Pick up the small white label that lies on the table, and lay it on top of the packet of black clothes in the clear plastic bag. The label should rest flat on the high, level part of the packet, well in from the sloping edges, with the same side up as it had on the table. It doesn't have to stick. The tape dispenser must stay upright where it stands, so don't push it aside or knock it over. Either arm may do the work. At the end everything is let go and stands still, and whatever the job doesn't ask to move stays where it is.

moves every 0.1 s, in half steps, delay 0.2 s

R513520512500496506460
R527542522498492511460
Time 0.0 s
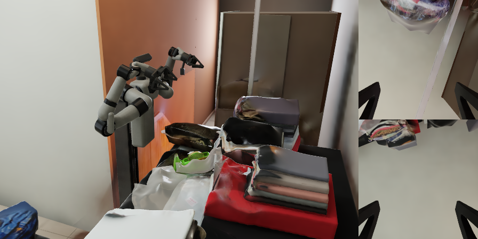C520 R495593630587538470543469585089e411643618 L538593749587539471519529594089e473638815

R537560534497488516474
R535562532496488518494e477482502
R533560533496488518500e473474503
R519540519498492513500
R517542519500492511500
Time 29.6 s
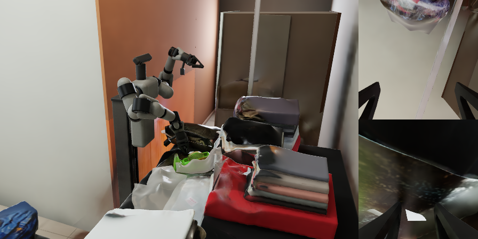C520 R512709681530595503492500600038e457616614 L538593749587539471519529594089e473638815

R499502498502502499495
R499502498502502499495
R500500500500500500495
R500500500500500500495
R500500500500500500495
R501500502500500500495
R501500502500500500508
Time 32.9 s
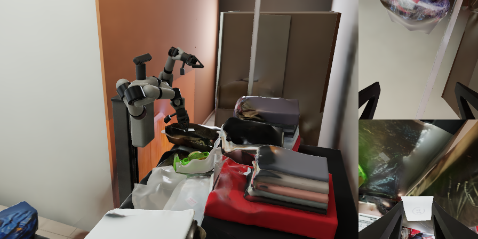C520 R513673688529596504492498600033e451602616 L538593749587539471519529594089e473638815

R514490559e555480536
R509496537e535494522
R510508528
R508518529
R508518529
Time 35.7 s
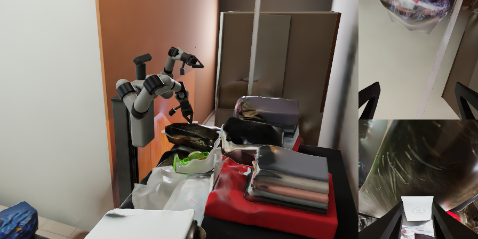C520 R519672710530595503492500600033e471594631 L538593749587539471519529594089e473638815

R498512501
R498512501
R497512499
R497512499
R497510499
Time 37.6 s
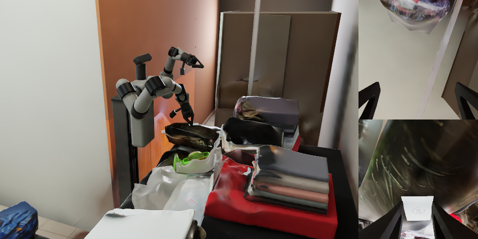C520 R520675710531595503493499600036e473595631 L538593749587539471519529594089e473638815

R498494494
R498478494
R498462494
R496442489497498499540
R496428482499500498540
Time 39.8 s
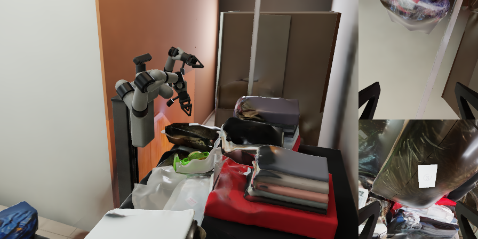C520 R516656705530595503493499600089e461589626 L538593749587539471519529594089e473638815

done
